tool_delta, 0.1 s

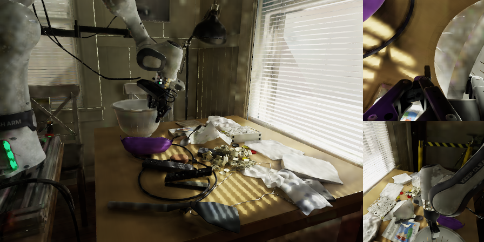R -122 279 1030, -27 93 23, -72 -36 59, 38. Camera 387, 0 27 96, 100 -1 0

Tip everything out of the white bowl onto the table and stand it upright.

R501500497500500500506
